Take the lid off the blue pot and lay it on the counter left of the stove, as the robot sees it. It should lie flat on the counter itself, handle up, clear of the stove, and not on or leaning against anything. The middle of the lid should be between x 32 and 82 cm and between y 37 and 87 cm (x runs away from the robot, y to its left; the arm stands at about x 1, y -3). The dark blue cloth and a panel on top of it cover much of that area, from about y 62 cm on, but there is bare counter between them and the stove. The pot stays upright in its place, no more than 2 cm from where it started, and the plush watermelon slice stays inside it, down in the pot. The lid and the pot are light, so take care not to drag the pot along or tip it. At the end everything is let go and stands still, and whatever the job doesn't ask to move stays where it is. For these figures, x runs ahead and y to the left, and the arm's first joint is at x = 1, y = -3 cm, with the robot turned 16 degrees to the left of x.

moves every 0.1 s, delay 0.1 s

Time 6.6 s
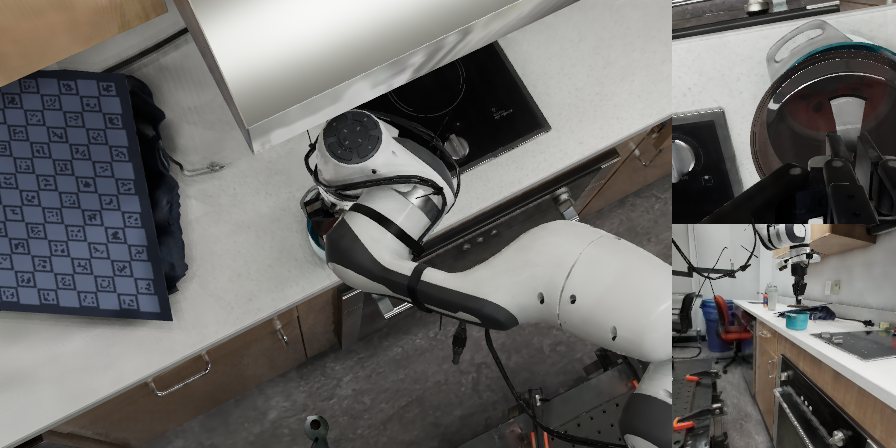C573 R506826353500600505405501469012e595725278

R487497498495498500490
R489497497495498501490
R490494497496498501490
R491493498497498501490
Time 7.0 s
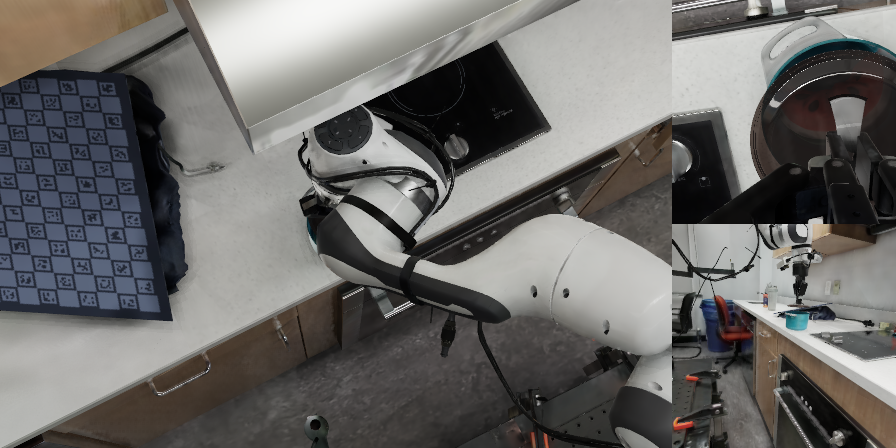C573 R504827354501600502405501469012e593727279

R493493499
R495496500
R498499500
hold
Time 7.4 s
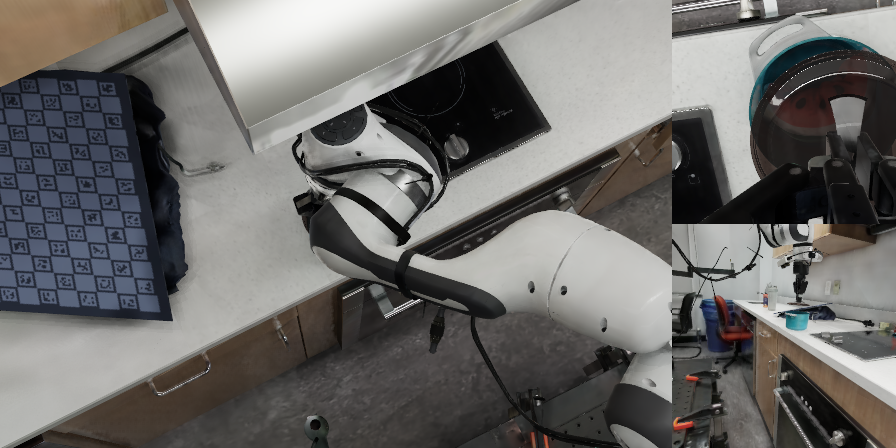C573 R502825353500600500406500467012e592728280

R501502500
hold
hold
hold
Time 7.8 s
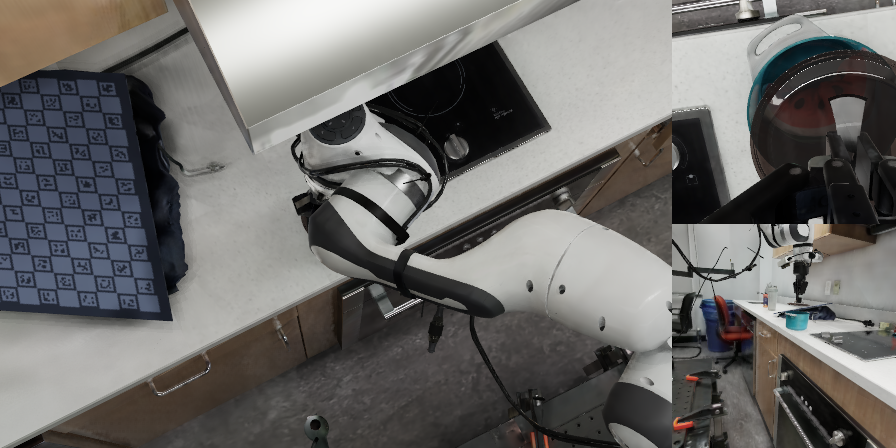C573 R502825353500600500406500467012e592728280

hold
R494499498
R486499496
R471499493
R458500491
R449502490
R445503490
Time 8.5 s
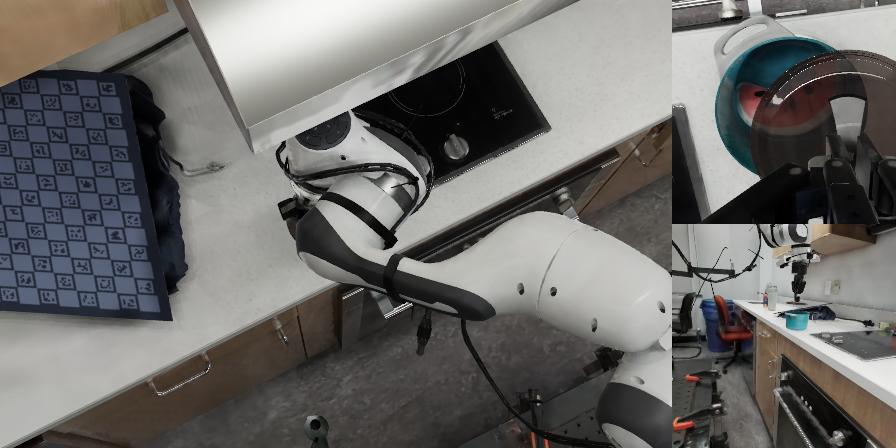C573 R495824350499600499406499465012e589730281

R445506493
R445508495502502498490
R448516498502502498490
R451523499502502498490
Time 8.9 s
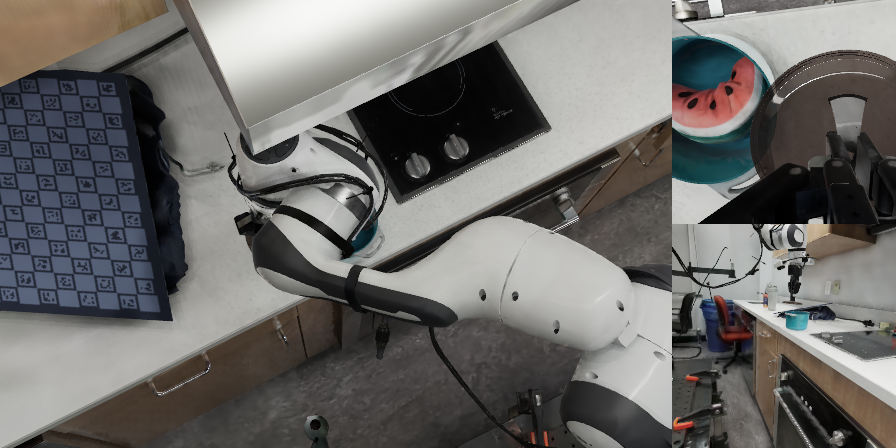C573 R479825345498600498406497465012e581737284

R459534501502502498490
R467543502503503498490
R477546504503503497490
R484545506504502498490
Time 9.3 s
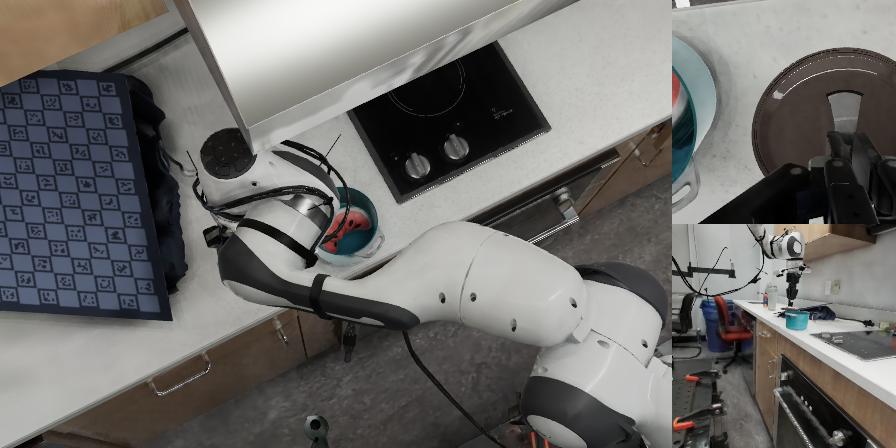C573 R468835343499600496406498465007e572746287

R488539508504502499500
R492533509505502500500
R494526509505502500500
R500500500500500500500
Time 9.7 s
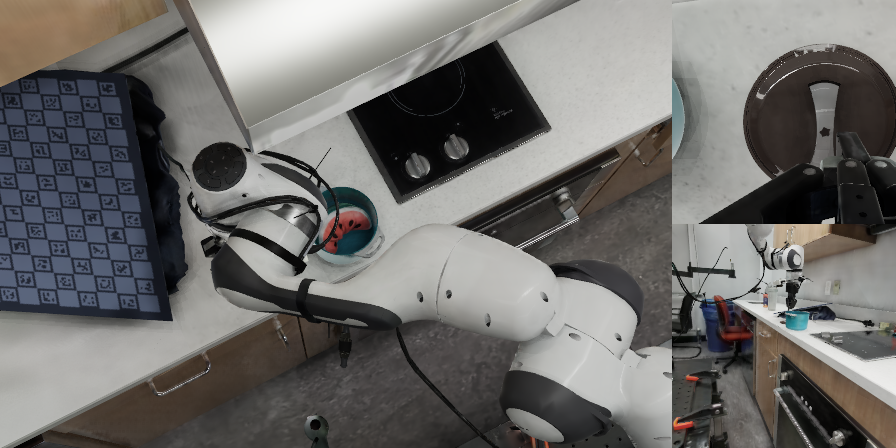C573 R466847343500600495406498465000e568752289

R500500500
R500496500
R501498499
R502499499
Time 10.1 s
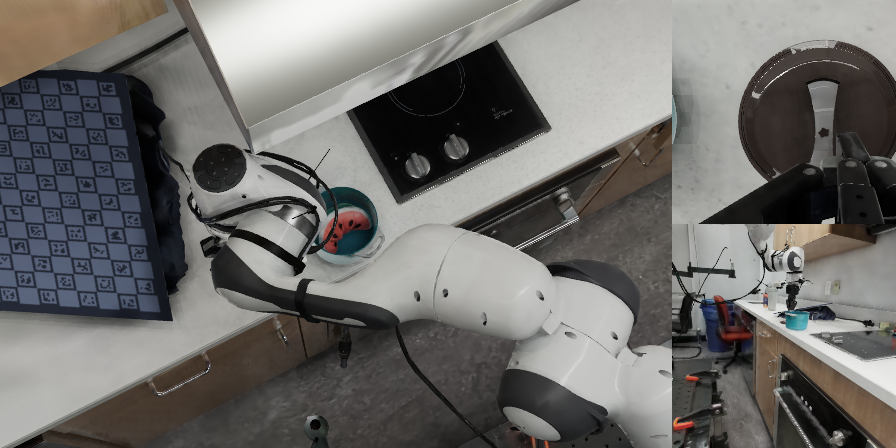C573 R465848343500600495406498465000e568753289

R502499499
R504499499501500500540
R506500499502500500540
R509502499503500500540
R511505499503499500531
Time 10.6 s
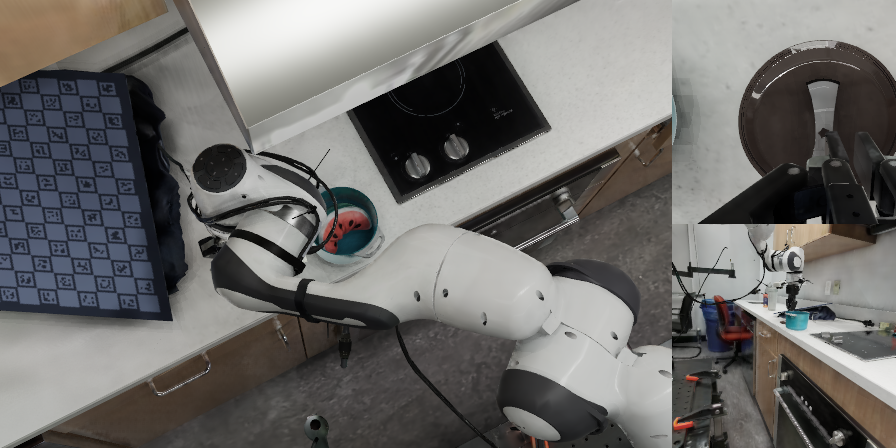C573 R466848343500600495406498465018e568753289

R511508500504499500522
R510510501505499500512
R508512502505499500500
R507512503505499500500
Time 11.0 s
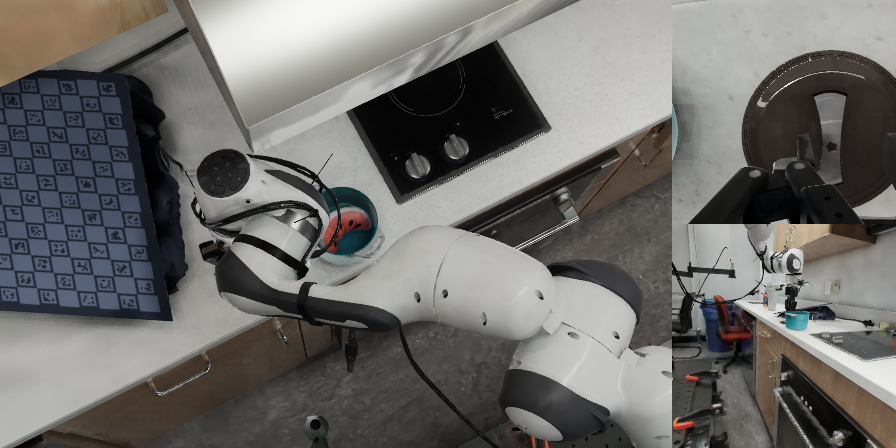C573 R467851342500600495406498465044e568753289

R507510504505500500500
R506508505505500500500
R505505506505500500500
R504503506505500500500
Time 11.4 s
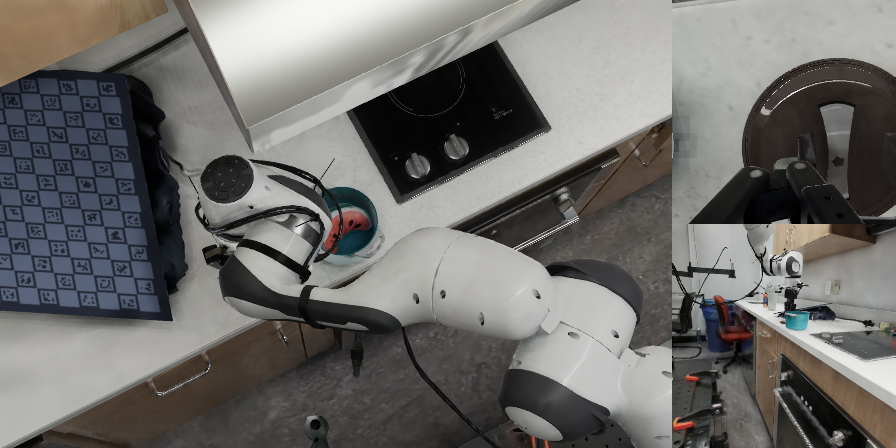C573 R467854341500600495406498465044e568753289

R504501506505500500500
R503501506505500500500
R504501505505500500460
R504500503504500500460
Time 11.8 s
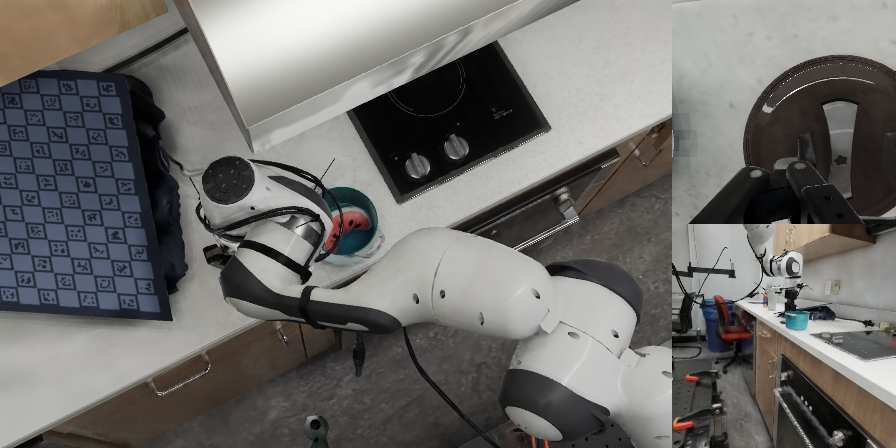C573 R468854342500600496407499464042e568753289

R503499501503500499460
R502500499502501499470
R501501498501501499480
R501501499500501500489
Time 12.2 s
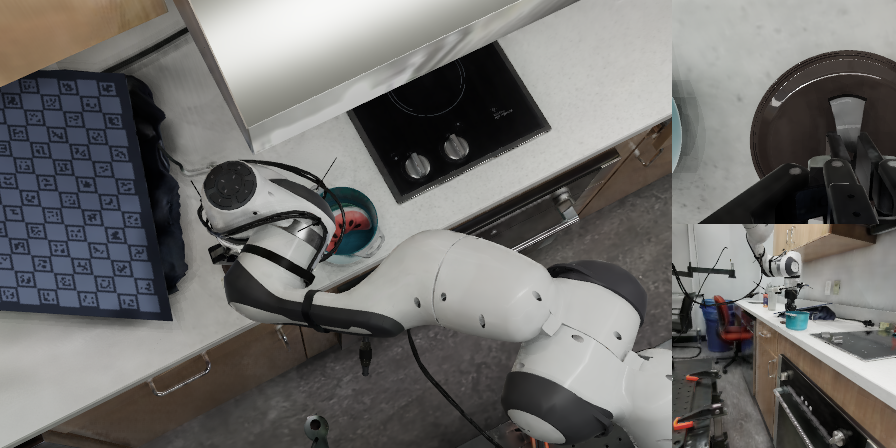C573 R468854343500600500407500464012e569751289

R501501500500500500489
R501501500500500500489
hold
hold
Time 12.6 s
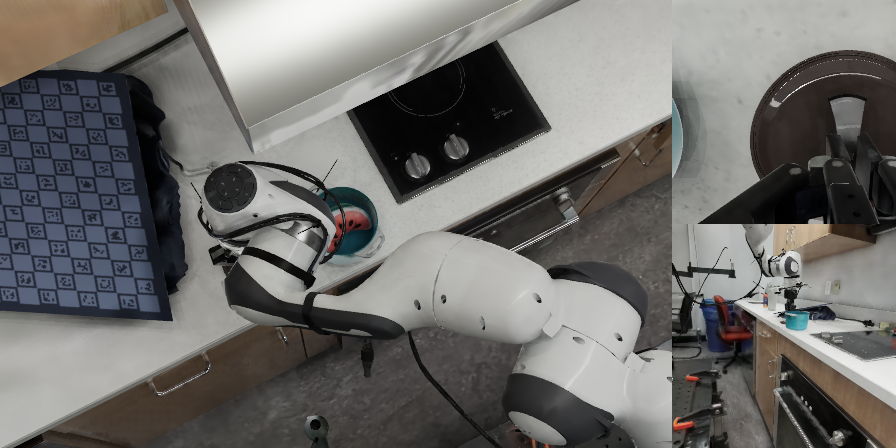C573 R468854343500600500406500465012e569751288

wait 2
R500499500
R500496500
R500491500
R500485500
R500480500
R500475500
R501478499
R502483499
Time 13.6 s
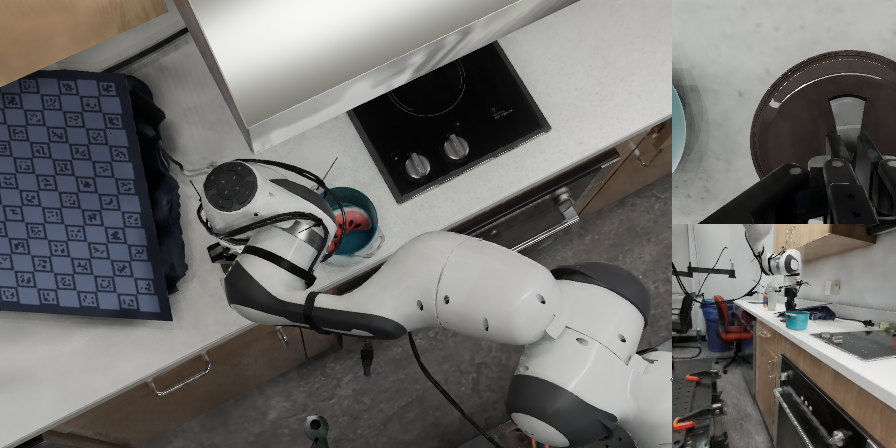C573 R468850343499600501406499465012e570750288

R501488498
R501492498
R501493498
R500494498
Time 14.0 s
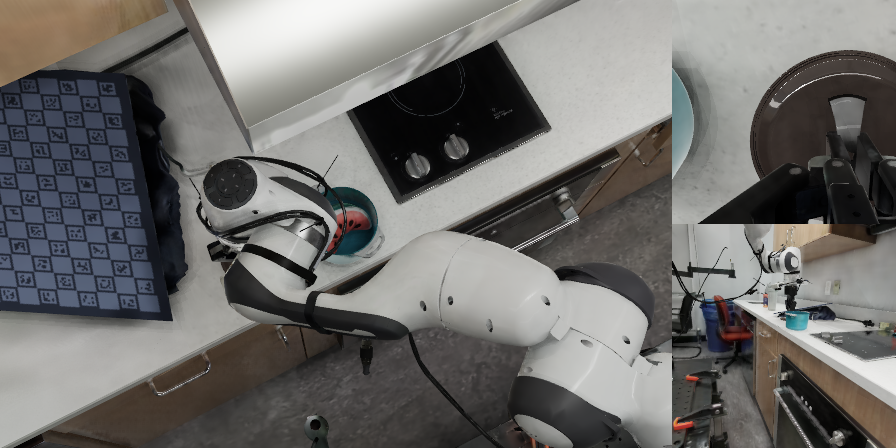C573 R469849343500600501406500465012e570749287

R499494499
R497496499
R497498499
R497500499
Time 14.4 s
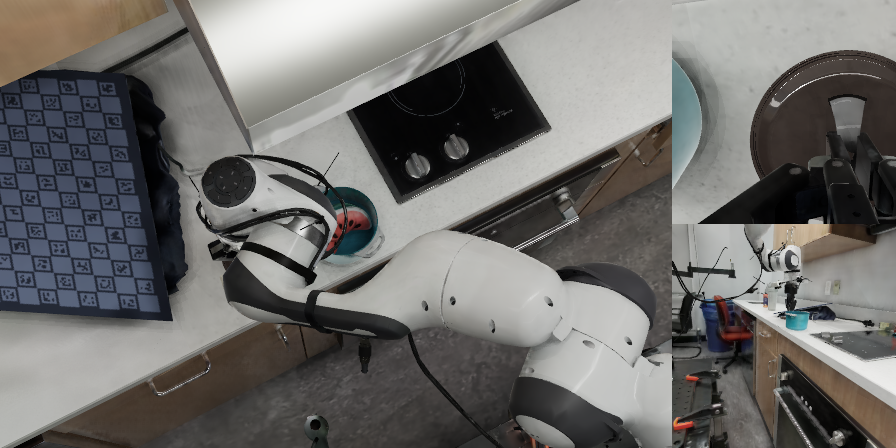C573 R469847343501600501406501465012e570748287

R497502499
R498502499
R498502499
R498502499
R498502499
R498502500
R499502501
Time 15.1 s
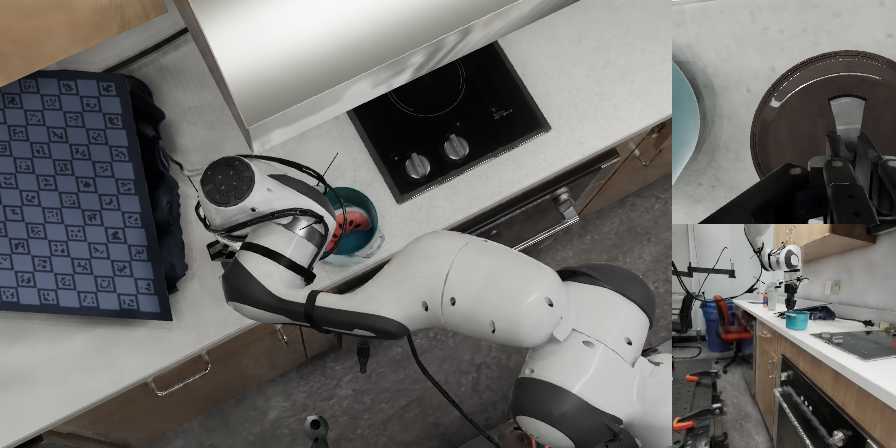C573 R469847342500600500406500465012e570748287

R499502501
R499501501
hold
hold
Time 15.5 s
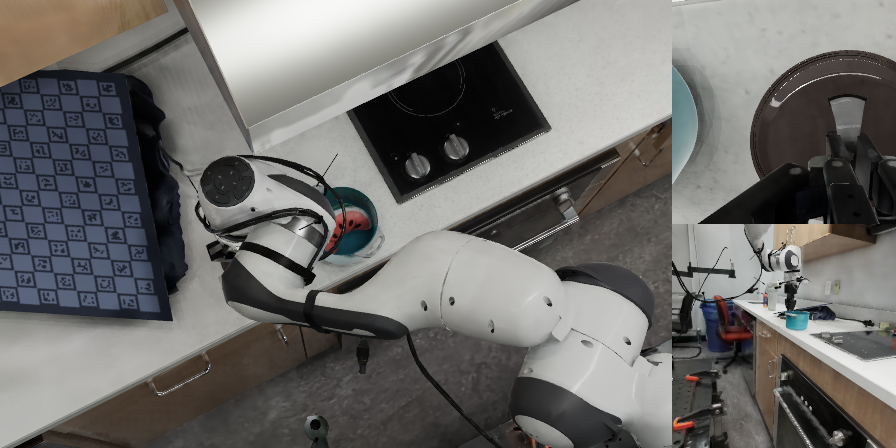C573 R469847342500600500406500465012e570749287

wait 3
R498503502
R495506503
R493510504
R491514505
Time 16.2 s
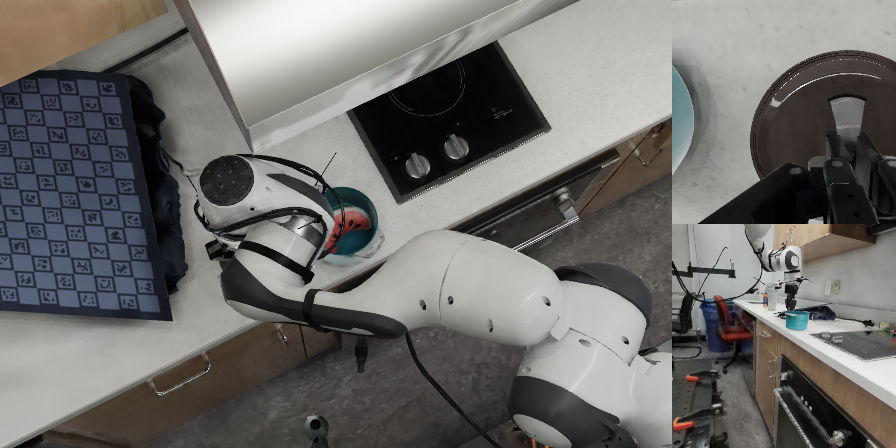C573 R468848343500600500406500465012e569750287

R492514504
R493514503
R495511502
R496508501
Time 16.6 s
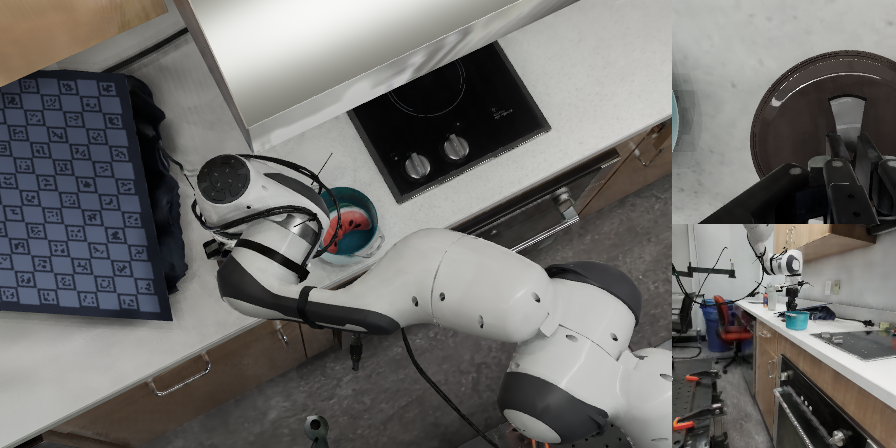C573 R466852344500600499406500465012e568753289

R497505500
R497503500
R497501500
R497501501
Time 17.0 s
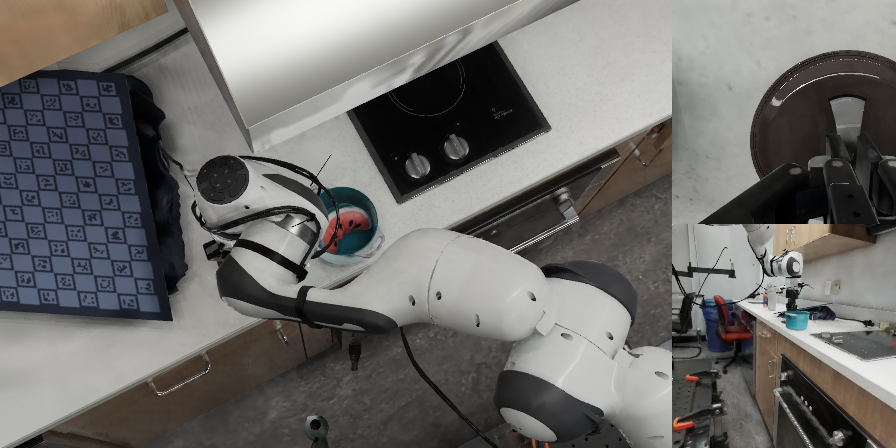C573 R466854344500600499406500465012e567754289

R497500501501500501529
R497501501501500501529
R497501501501500501528
R497501501501500501518
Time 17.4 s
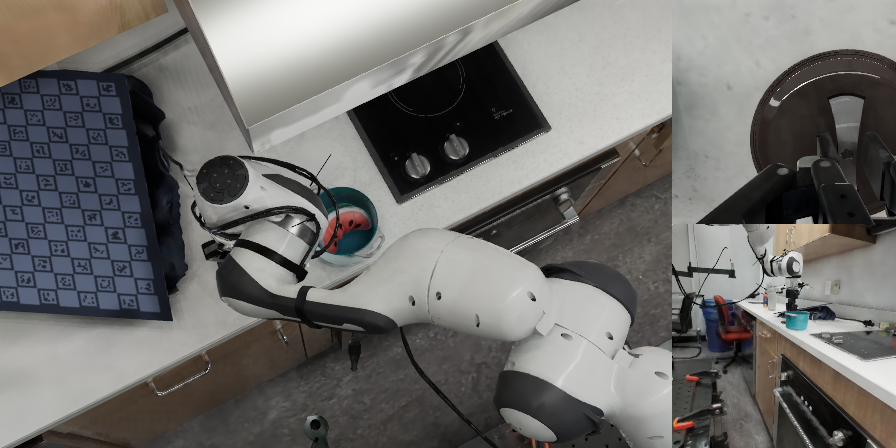C573 R466854344500600499406500465027e567754289

R498501501501500500509
hold
hold
R501500502
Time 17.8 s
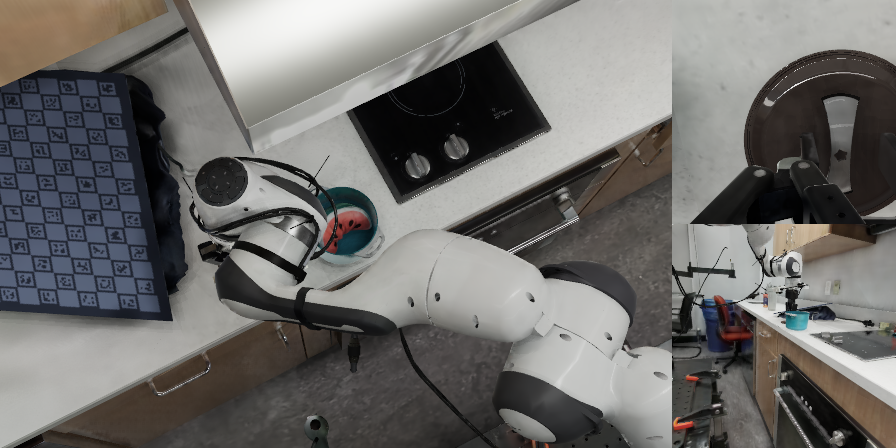C573 R465854344500600499407499464041e567754289

R501500502
R501500502
hold
hold
R500496500500500500520
